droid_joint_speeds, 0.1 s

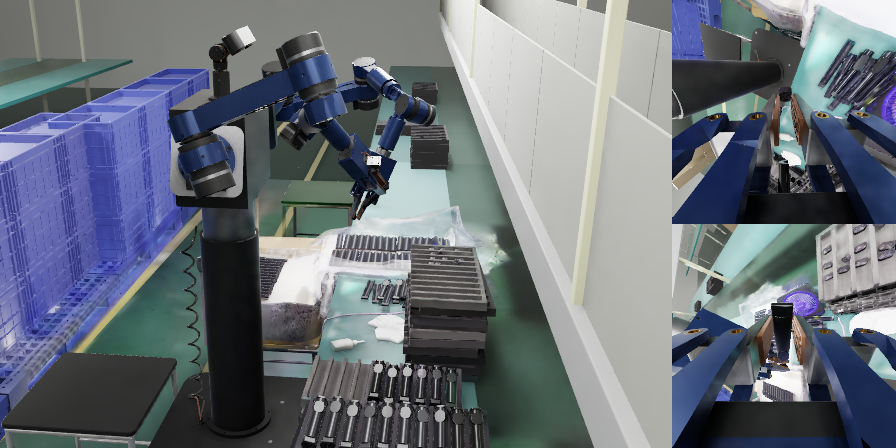R joints 22 58 -123 -119 -54 -41, 354 47 370, 45 54 -71, -3 -78 -62, 20. L joints -5 51 -87 54 -81 13, 284 139 260, -38 -17 -91, 86 30 -41, 11. Camera 430 -1775 928, -10 93 -34, 99 11 0

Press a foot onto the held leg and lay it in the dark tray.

[0.00, 0.00, 0.00, 0.00, 0.00, 0.00, 1.00, -0.08, 0.10, 0.15, -0.06, -0.07, 0.01, 0.93]
